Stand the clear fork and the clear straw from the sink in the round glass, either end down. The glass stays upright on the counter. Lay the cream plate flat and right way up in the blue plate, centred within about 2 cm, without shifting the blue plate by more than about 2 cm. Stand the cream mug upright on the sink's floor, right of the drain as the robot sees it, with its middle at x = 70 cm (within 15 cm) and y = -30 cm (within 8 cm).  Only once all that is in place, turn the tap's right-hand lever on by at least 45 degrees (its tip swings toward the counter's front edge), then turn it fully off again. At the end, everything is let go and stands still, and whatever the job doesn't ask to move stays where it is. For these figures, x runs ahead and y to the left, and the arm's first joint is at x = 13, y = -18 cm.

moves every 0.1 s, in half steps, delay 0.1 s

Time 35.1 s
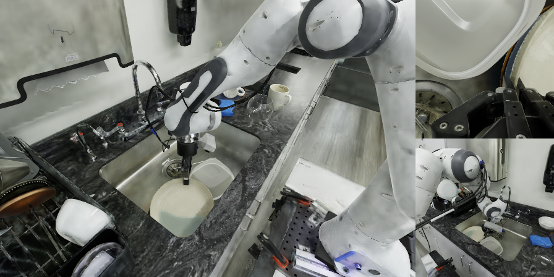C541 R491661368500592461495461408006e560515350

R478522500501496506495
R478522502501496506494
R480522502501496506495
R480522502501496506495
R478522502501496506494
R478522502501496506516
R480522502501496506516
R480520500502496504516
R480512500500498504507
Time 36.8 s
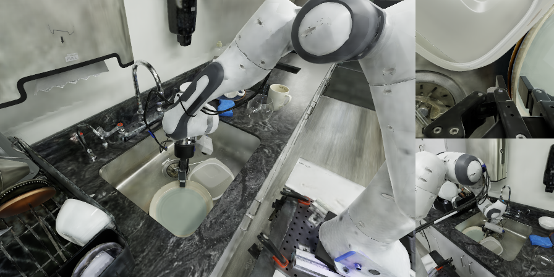C541 R488664368498592462498462408022e559518352

R507426515
R504408522503514492506
R504402526505530486506
R506420523510542481505
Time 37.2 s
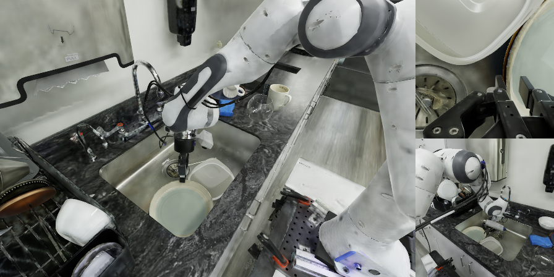C541 R487657371498592461495461408026e561515351

R509440515510548477500
R509456509512552477500
R512462505512554477500
R512466505512554477500
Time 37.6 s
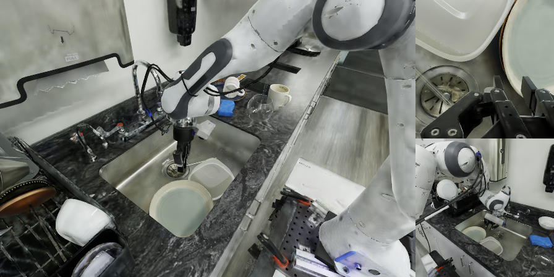C541 R487649375498594465472466410029e563510347

R511466509512554477500
R513470511512556479500
R513474511512556479500
R513478511512556481500
